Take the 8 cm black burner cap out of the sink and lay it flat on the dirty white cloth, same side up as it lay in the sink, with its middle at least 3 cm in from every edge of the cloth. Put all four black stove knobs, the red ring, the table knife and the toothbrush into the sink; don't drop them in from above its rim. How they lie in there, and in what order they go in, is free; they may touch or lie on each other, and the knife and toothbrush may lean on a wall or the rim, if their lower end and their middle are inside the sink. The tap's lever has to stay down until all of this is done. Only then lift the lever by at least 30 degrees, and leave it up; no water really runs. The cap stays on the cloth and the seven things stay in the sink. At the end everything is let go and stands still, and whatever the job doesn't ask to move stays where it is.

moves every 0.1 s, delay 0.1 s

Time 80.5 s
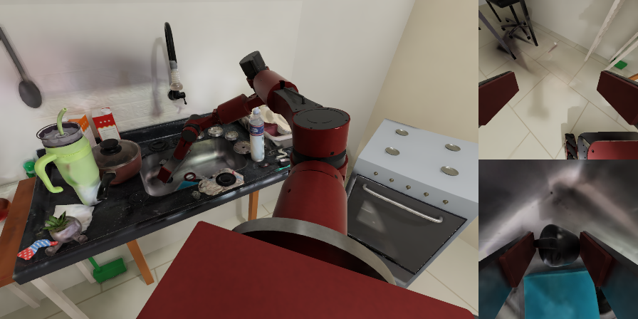C537 R423669440453587516532500595049e522560423 L358684179430565529536498593092e480656127 E431537

R500512499
R500512499
R500511500
R500509500
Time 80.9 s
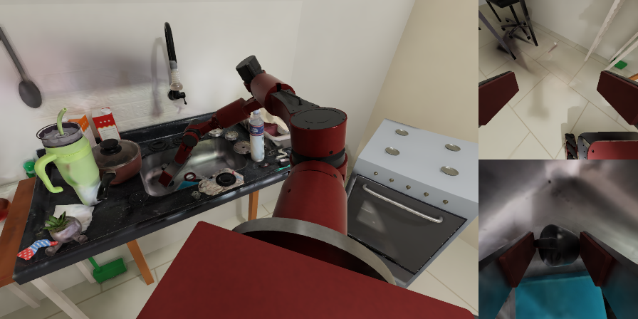C537 R423675440453587516532500595049e520563423 L358684179430565529536498593092e480656127 E431537

R500508500
R500504499499500500514
R500501499499500500511
hold
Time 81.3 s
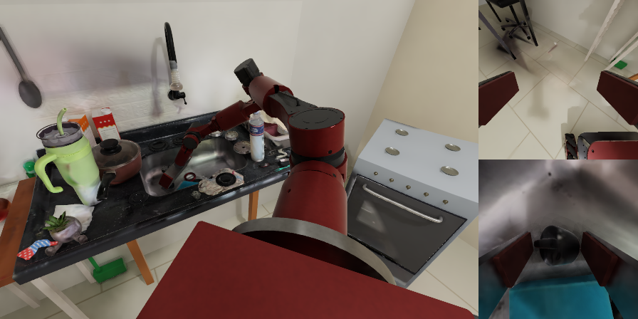C537 R423677439453587515532501595059e520564423 L358684179430565529536498593092e480656127 E431537

hold
hold
hold
hold
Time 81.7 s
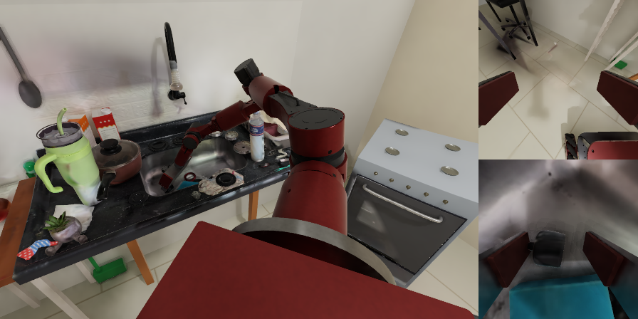C537 R423677439453587515532501595061e520564423 L358684179430565529536498593092e480656127 E431537

R500488500
R501476500
R514468500500499497472
R528465500500498493472
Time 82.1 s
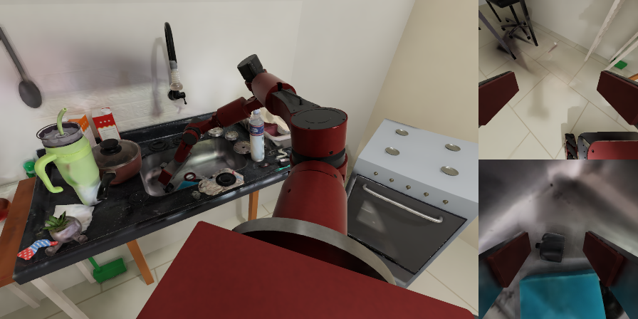C537 R424670439454587515532501595050e523560423 L358684179430565529536498593092e480656127 E431537

R537467501500497491492
R541469500500497490500
R543470499500497488500
R543470499499496487500
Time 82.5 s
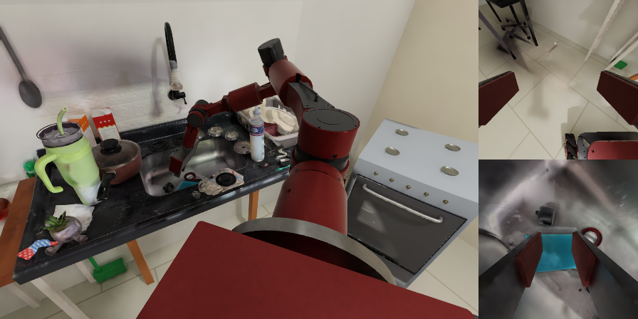C537 R441657439467593513527496596033e534551424 L358684179430565529536498593092e480656127 E431537

R542470499499496487500
R543470500500496486500
R541471499500495485500
R539472498499495484500
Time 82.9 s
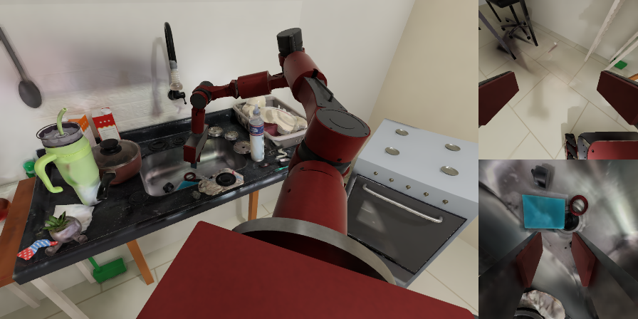C537 R462643438490599510517492598033e542545423 L358684179430565529536498593092e480656127 E431537

R534475498499495484500
R530479498500495484500
R525483498500495484500
R521485498499495484500
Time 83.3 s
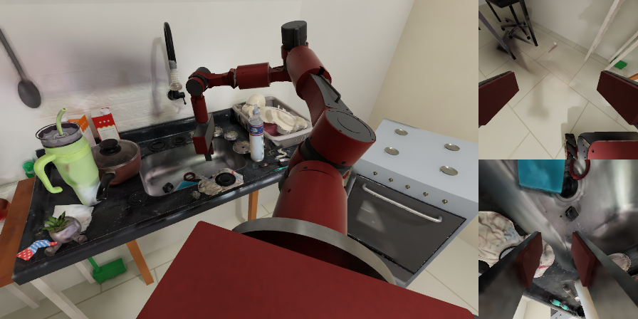C537 R475634437511599509508490599033e541541422 L358684179430565529536498593092e480656127 E431537

R515489498499496486500
R510493498500497489500
R505497499500498494500
hold
